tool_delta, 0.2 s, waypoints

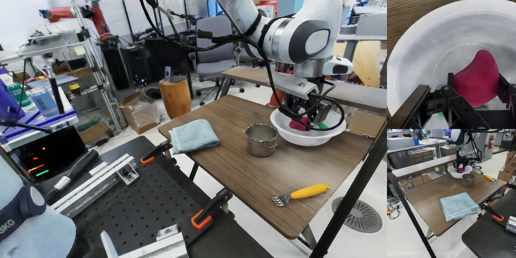R 300 365 522, 2 100 1, -39 0 92, 53. Camera 420, -8 53 84, 99 15 0

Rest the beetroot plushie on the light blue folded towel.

R510498465501503500460
